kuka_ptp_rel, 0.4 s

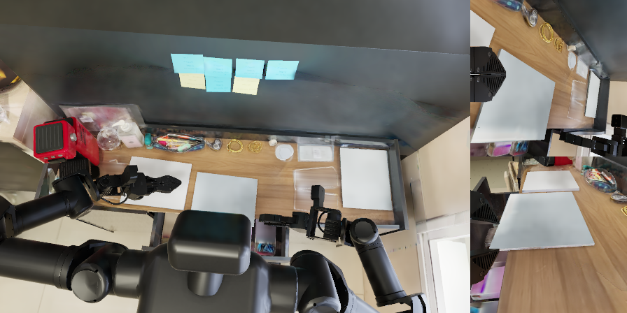R joints 40 -51 -18 -123 -120 62 -14, 208 -159 59, 10 79 -60, -7 -60 -80, 33. L joints 62 94 16 -116 47 -18 -23, 308 166 90, 27 -82 -50, -95 -31 0, 0. Camera 19 -48 1214, 34 1 -94, 8 -100 2

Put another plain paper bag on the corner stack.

R: PTP_REL {A1 -0.34, A2 -0.85, A3 -0.09, A4 0.87, A5 1.95, A6 2.81, A7 3.02}
R: GRIP(38.1)
